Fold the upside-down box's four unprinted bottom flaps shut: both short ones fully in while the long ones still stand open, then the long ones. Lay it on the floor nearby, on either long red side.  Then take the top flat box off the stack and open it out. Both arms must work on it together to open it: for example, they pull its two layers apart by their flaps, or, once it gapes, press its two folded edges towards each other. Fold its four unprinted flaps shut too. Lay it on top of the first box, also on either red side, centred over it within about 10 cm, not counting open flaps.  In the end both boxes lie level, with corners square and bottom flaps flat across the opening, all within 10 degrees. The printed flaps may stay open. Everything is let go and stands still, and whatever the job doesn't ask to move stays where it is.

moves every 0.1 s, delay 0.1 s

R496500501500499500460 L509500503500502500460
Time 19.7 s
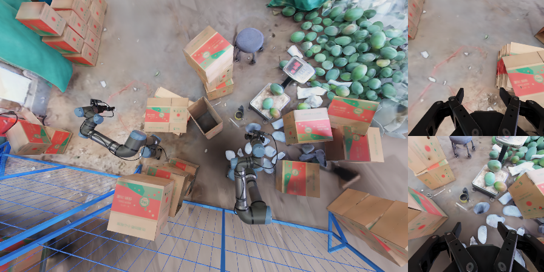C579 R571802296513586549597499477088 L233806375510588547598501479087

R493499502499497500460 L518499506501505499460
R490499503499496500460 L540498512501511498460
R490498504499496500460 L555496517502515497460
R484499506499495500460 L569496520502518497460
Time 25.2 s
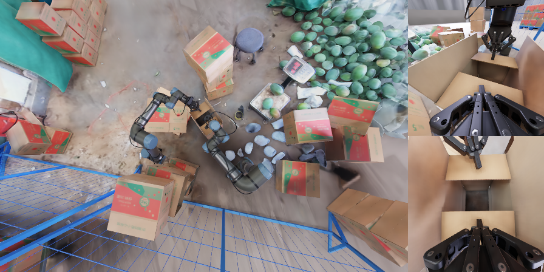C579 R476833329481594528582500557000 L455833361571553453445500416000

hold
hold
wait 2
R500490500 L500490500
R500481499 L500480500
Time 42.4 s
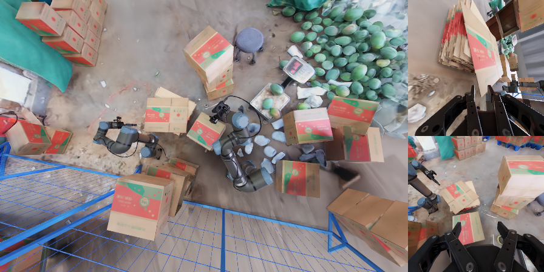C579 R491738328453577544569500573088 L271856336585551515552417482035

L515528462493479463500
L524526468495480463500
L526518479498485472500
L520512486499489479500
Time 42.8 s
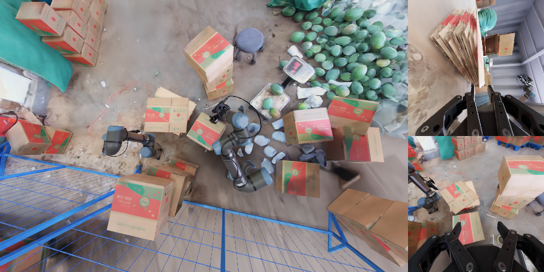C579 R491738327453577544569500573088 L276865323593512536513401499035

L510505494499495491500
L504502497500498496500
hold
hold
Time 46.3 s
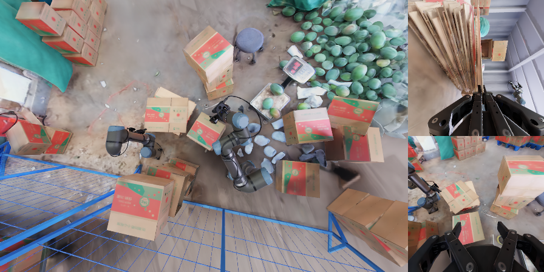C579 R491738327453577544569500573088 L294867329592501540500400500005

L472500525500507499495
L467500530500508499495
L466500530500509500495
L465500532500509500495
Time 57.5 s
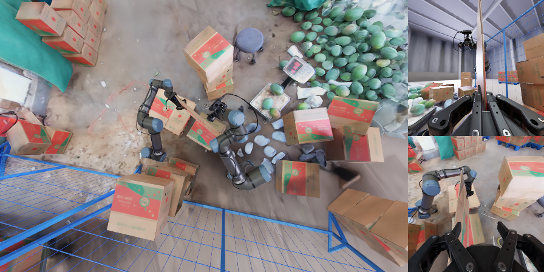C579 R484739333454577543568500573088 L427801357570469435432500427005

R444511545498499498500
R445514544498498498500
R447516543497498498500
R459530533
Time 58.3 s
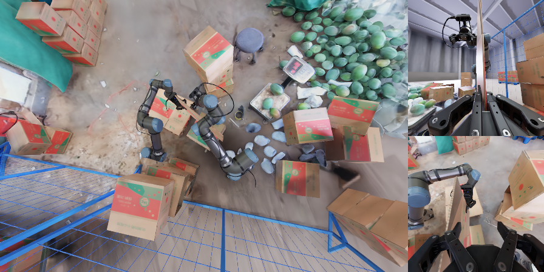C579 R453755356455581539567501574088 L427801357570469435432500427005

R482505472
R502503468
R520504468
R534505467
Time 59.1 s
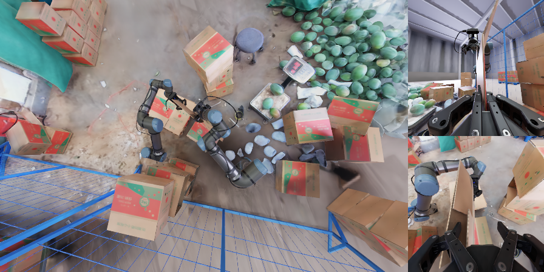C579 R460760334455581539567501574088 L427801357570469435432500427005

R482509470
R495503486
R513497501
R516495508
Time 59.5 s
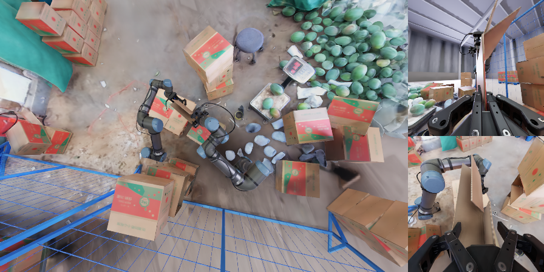C579 R457762326455580539567501574088 L427801357570469435432500427005

R506498503
hold
hold
R499501500500500500460
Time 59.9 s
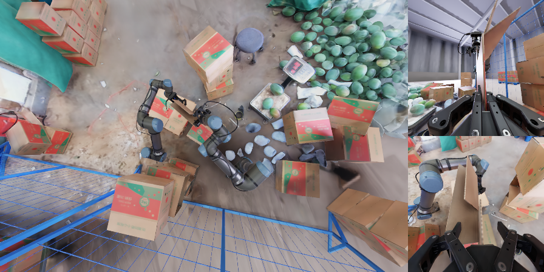C579 R460761328455580539567501574088 L427801357570469435432500427005

R499501500500500500460
R500500500500500500460
R500500500500500500460
R500500500500500500460
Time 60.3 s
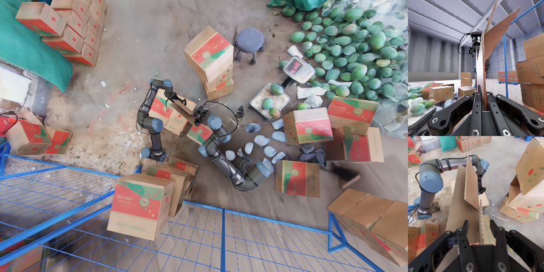C579 R460761328455580539567501574047 L427801357570469435432500427005

R500500500500500500460
R500500500500500500464
R500500500500500500480
R500500500500500500493
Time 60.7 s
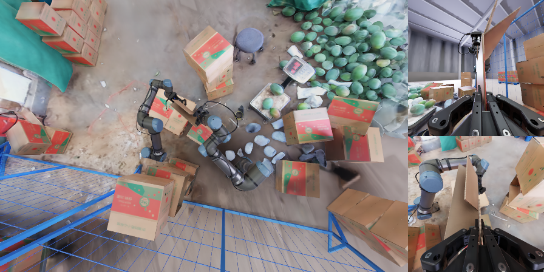C579 R460761328455580539567501574006 L427801357570469435432500427005

hold
hold
hold
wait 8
L500500500500500500529
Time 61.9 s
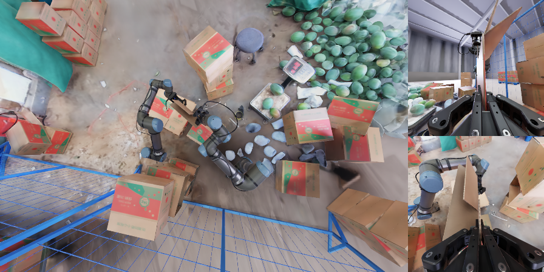C579 R460761328455580539567501574004 L427801357570469435432500427005

L500500500500500500529
L500500500500500500529
L499500500500501499518
L499500500500501499506
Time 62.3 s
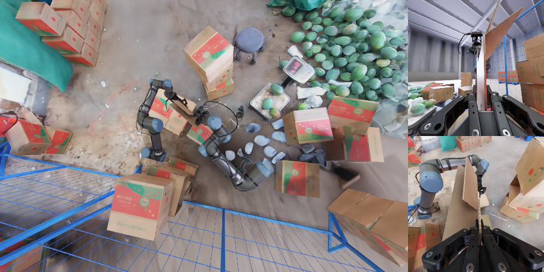C579 R460761328455580539567501575004 L427801357570469435432500427031

hold
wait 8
L495502505
L489505511
L475511524
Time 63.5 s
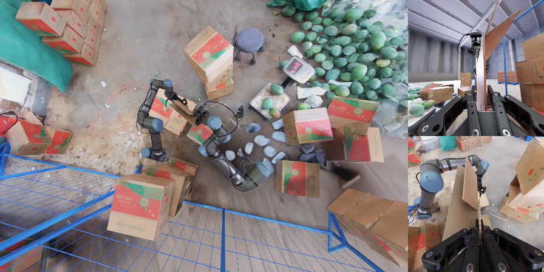C579 R460761328455580539567501574004 L426801358569469434431500428034

L464516534
L463505530507498499500
L469491520513496498500
L478470505522494496500
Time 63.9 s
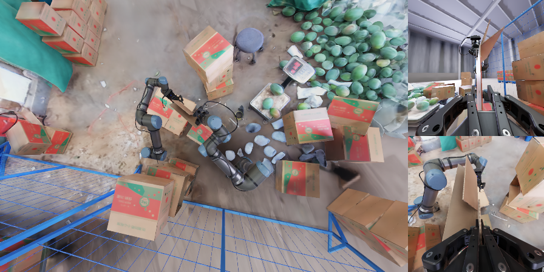C579 R460761328455580539567501574004 L414804368569471434432504427034

L482459497525494494500
L485452492529494493500
L485452492529493493500
L485452492529493494500
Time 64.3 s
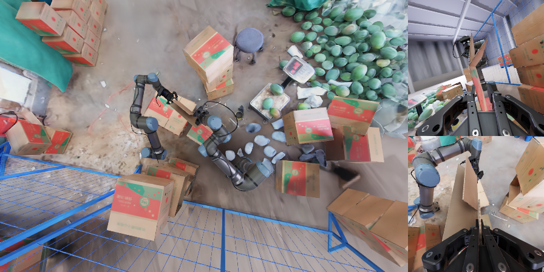C579 R460761328455580539567501574004 L408790367573487433439532428034

L486452492529493494500
L486453492529493494500
L486452492529493493500
L493461489523494495500
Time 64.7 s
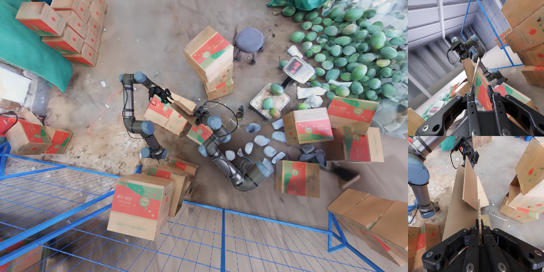C579 R460761328455580539567501574004 L402772364578505438448561440034

L500469487519496496500
L503485490509498498500
L501493496504499499500
hold
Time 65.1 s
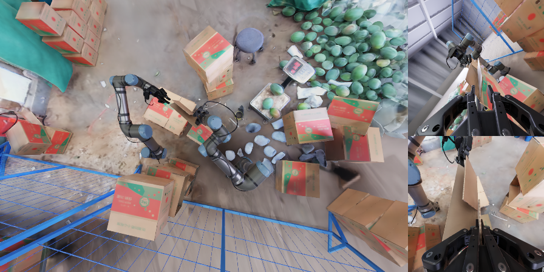C579 R460761328455580539567501574004 L402762360581514444454575452034

hold
hold
hold
L511498494497500503500
L521496487493500506500
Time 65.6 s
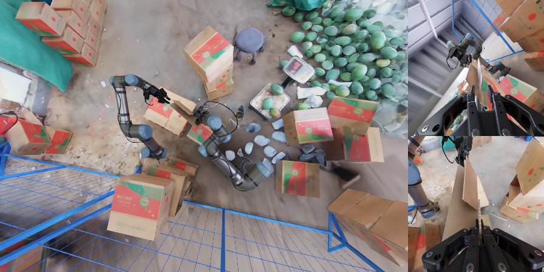C579 R460761328455580539567501574004 L402762360582514444454574451034

L530497478494500505500
L530499475498500502500
L520501482
L508500492
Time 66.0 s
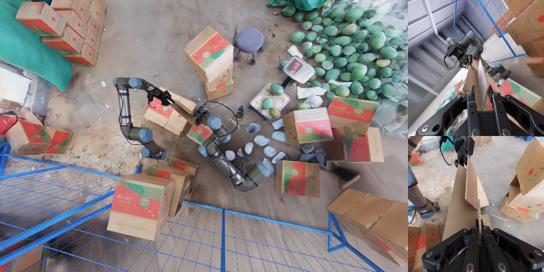C579 R460761328455580539567501574004 L412762353581515443451569448034

hold
hold
L500500500500500500466
L500500500500500500466
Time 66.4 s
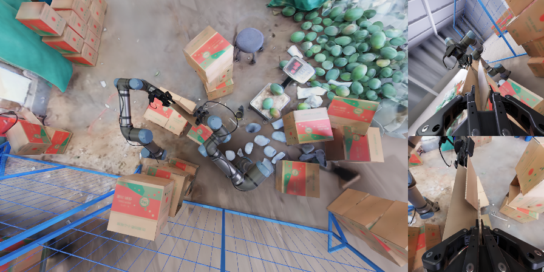C579 R460761328455580539567501574004 L413762352581515443451569448034

L500500500500500500466
L500500500500500500481
L500500500500500500495
hold
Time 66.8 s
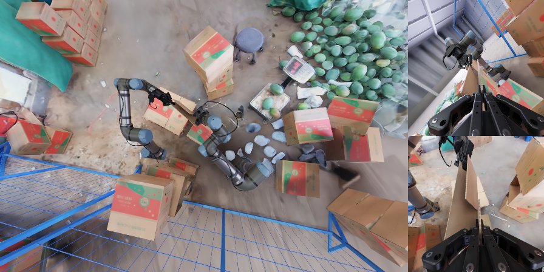C579 R460761328455580539567501574004 L413762352581515443451569448004

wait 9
R500500502500501500497 L494501494
R500501504 L487502488499501500496
R500501507499503499496 L480503479499502499496
R500500509499503499497 L478503475499503499496
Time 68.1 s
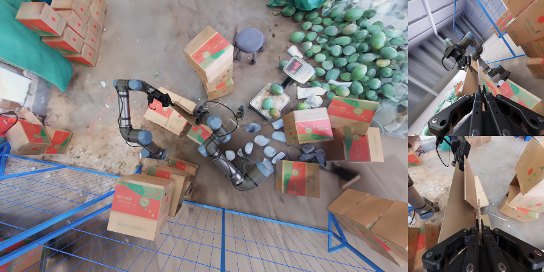C579 R459761328456581539567501574004 L410762349581515443450569448004

R501500511499504498496 L479502467497503501496
R500501512499503498496 L481500462494504503496
R500501513499504498497 L488499457491504506496
R500501514499505499496 L493498456489505508496
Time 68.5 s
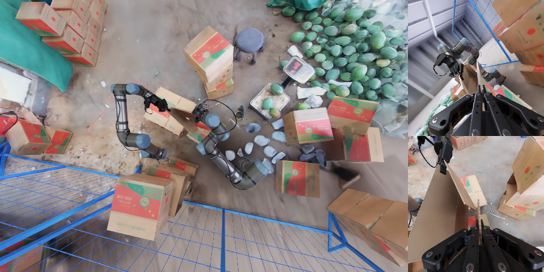C579 R460762332459582540570500571004 L402763337578513439447566446004

R500501514499505499496 L503497456489504509496
R500501514498504499497 L509497457489505509496
R500501513498504498496 L518497459489504509496
R500501512498504498496 L523497461489504509496
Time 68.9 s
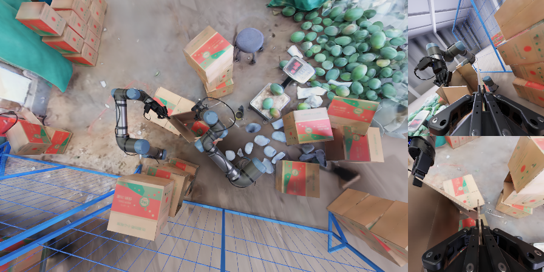C579 R459762337463583541574500567004 L403762321573512432437551442004

R500501511499504498496 L529496466490504508496
R500501511499504499496 L531496469491504508496
R500505509499503499496 L525501480494503506496
R500509506 L516507488496502504496
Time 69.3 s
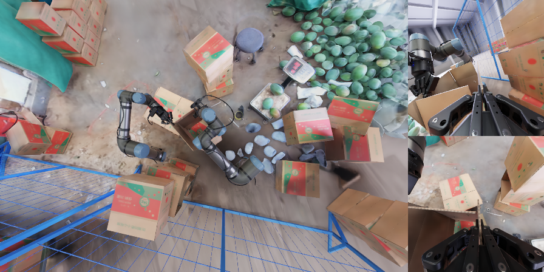C579 R459762341466585541577500563004 L413760309568511427429537440004

R501514503 L507513496
R501516501 L503515498
R502509500 L501510501
R501503500 L500504500
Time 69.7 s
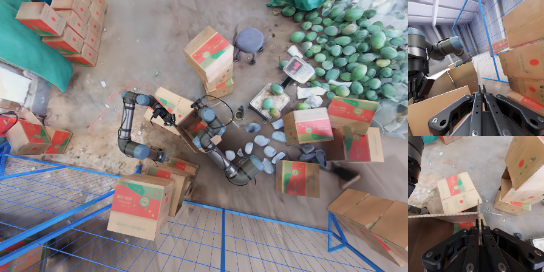C579 R459767342467585541578500563004 L416765307567511426428534440004

hold
hold
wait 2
R500500500501501501496 L499501501501500501496
R499501501502501503496 L498501502502501502496
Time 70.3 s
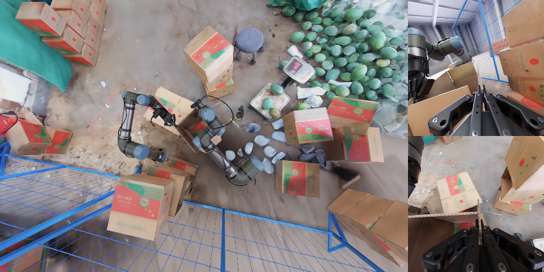C579 R459768342467585541578500563004 L416765307567511426428534440004

R499503501503501503496 L497502503503501503496
R498504501503501503496 L496501503503501503496
R499503500 L498502502
R499501500
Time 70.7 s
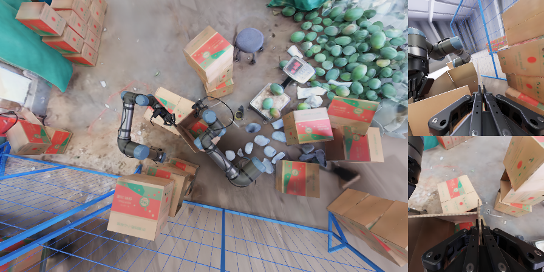C579 R459768342465582544579501562004 L415766308566515426426533442004

hold
hold
hold
hold
